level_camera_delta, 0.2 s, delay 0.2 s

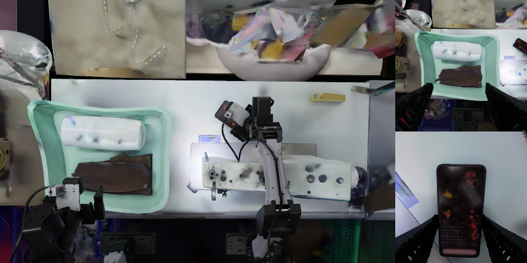R 164 1075 3, -25 96 13, 57 4 82, 76. L -303 782 -184, -2 87 49, 100 2 -1, 94. Camera 1098, 1 100 -3, 100 -1 0

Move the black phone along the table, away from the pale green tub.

R499479505503500501459 L500500500
